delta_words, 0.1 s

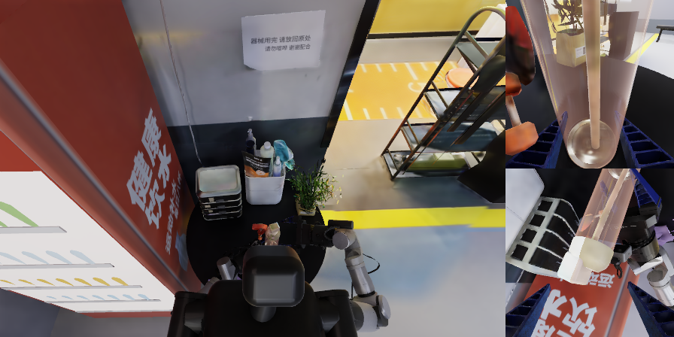R 130 1180 447, -79 54 29, -9 36 -93, 100. L 96 1380 468, 80 18 57, 59 -1 -81, 62. Camera 1432, 0 83 56, 100 0 0

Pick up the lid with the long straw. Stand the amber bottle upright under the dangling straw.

R left 2 up 7 away 4 tipaway 9 ccw 13 tipright 8 open 1 L left 1 down 2 near 1 tipaway 0 close 41
